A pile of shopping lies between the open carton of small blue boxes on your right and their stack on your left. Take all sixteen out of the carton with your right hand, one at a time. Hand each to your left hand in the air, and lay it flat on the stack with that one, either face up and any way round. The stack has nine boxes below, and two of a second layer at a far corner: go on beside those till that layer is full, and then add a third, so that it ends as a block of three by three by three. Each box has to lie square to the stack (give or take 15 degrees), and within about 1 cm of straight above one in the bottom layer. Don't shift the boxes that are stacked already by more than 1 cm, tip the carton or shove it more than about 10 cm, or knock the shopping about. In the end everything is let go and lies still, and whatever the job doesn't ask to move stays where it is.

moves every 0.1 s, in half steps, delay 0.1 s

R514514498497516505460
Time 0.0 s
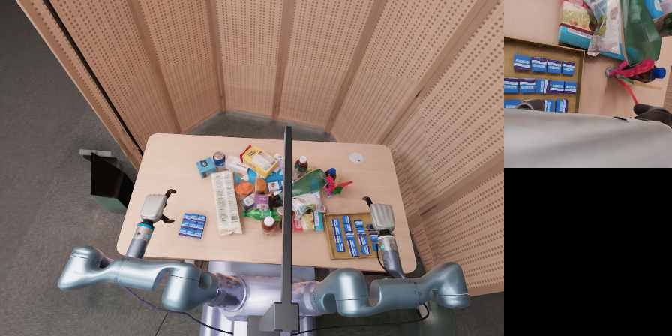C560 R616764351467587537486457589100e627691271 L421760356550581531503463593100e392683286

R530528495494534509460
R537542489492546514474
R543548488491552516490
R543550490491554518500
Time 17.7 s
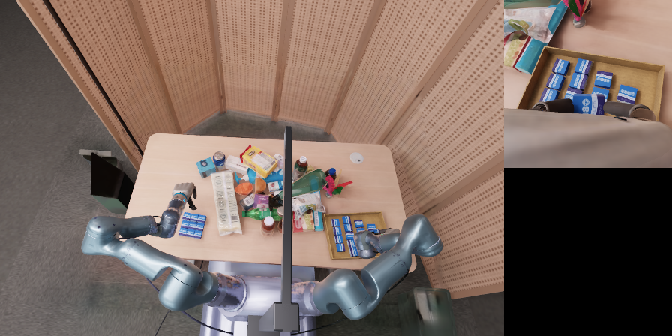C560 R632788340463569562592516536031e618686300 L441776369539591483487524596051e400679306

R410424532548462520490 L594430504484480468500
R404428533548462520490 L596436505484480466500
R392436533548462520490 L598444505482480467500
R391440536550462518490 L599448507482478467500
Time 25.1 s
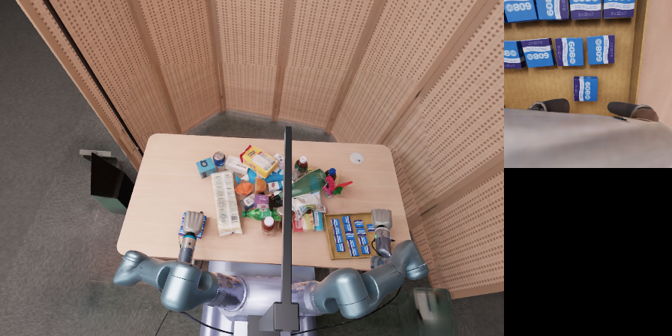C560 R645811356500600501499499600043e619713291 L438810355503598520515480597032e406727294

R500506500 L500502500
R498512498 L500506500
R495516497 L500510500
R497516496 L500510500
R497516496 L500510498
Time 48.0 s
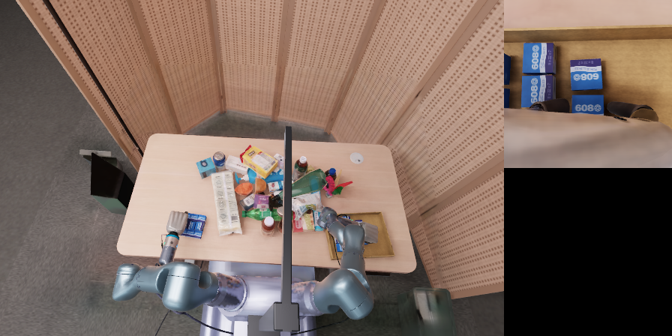C560 R632823351499588547600500502043e586735311 L418819359504598520516479596032e404729285

L503500504
L503500504
L503500504
hold
hold
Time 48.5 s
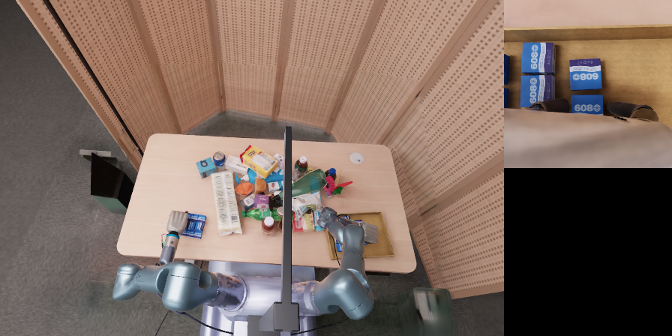C560 R632823351499588547600500502043e586735311 L419819359504598521516479596032e404729285

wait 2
R500500500500500500466 L500500500500500502531
R500500500500500500466 L500498500500500502531
R500500500500500500485 L502478500498498498517
R500500500500500500485 L502460500495498497505
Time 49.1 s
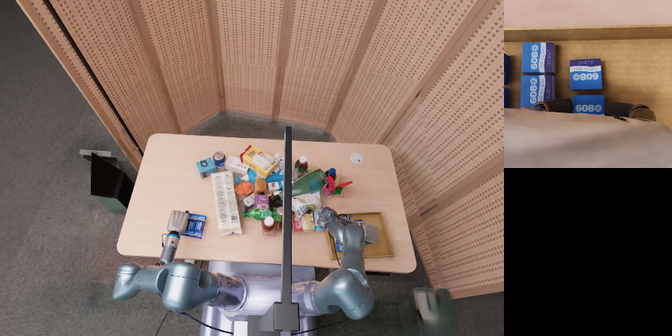C560 R632823351499588547600500502032e586734311 L419818359503598520516479596050e403727285

R498476500500500500485 L503426506490490488500
R498454500 L509402506483482483500
R502424498514496501490 L526384518480478477500
R494410499527490505490 L539382524477478472500
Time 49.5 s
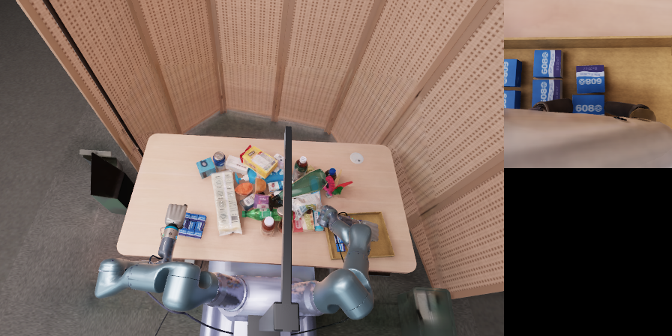C560 R630817352496587549600501505032e593731309 L422802361511599512506488599051e396712287

R485390497540482505490 L558384528478478469500
R470378501550474507490 L564392529477478472500
R452382502550468509490 L579400531476480468500
R441386509550466509490 L585402532476480468500
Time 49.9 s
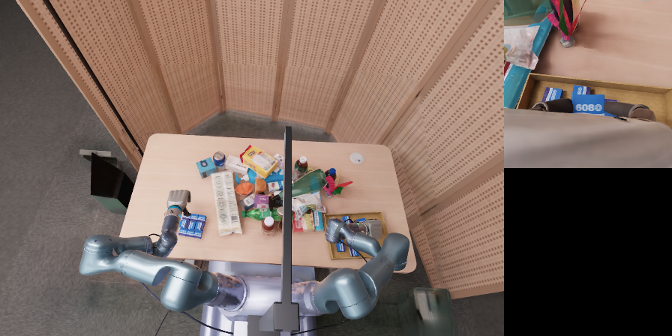C560 R622794354481566572598504522032e612720298 L434780366533595498487506599051e396690298

R421398514550460509490 L594412526476480468500
R413404515550458507490 L600418525476480466500
R403416515546456510490 L605430518475480464500
R400422518545454512490 L605434518477480463500
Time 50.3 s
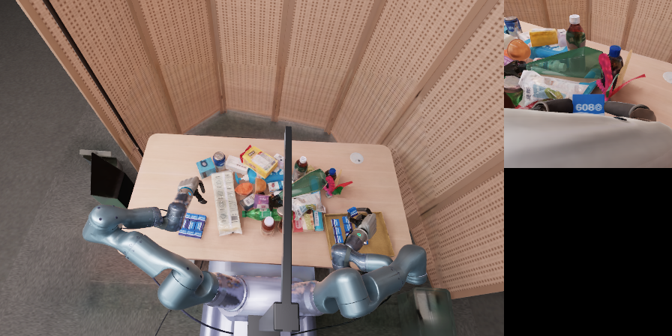C560 R605773357454534582587498550032e620715288 L453764371556582488476530593051e406669310

R394434519543452513490 L606444512475480464500
R389440518541450513490 L605450510475480464500
R389448518539448515490 L604456504475482462500
R389454518539448515490 L603462498475482462500
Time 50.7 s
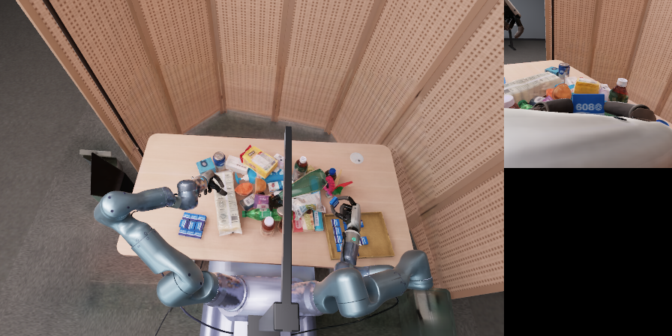C560 R585760361429507570569488572032e621714284 L471754373575564486473550583051e414661315

R387462516537448516490 L604472494473482462500
R383464515536446520490 L604478490471482462500
R385470514534446520490 L600482488471482462500
R385474514532448521490 L597486487473484462500
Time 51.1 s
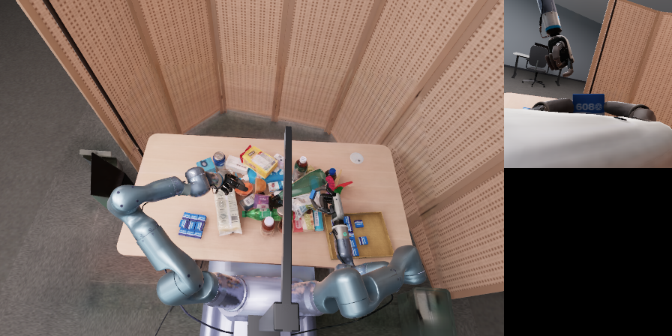C560 R559751365408476531538472588032e617718290 L495747372593534488481573565051e419664321

R386478512531448525490 L595492485473484462500
R388478510531450527490 L593496486471486462500
R402486507524464520490 L579498488482494479500
R418488504517476513490 L567502490495498493500
